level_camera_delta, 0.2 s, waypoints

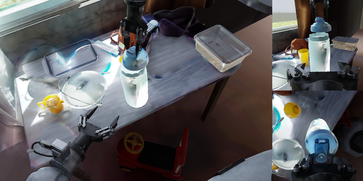R -55 523 522, -14 96 -22, 83 -1 -56, 39. L -150 627 335, 43 27 86, 90 0 -44, 89. Camera 857, -6 83 56, 100 8 0

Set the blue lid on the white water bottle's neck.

R494502498501497500461 L500500500500500500501
